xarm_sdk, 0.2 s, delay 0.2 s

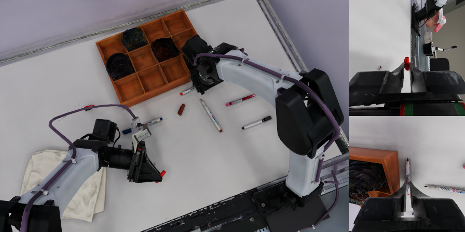R 429 -179 18, 22 -17 -96, -97 -15 -19, 9. L 185 46 66, -42 -85 -31, -56 -2 83, 13. Camera 152 4 755, 26 -9 -96, -34 -94 0
right.set_servo_cartesian([429.2, -179.1, 17.6, -168.7, -11.4, -83.7])
right.set_gripper_position(96)
left.set_servo_cartesian([184.9, 46.4, 65.8, 110.4, -27.9, -36.0])
left.set_gripper_position(138)

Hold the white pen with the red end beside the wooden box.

right.set_servo_cartesian([410.9, -171.8, 63.9, -169.2, -12.6, -76.7])
right.set_gripper_position(0)
left.set_servo_cartesian([184.8, 46.3, 66.0, 110.3, -27.9, -36.0])
left.set_gripper_position(0)
